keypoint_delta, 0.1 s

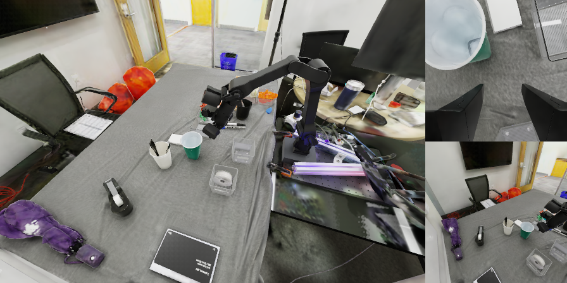R 2 539 541, -35 94 3, 45 14 88, 43. Camera 667, 0 74 67, 100 0 0

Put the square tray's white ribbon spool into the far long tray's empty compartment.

R488502417544514488531507485
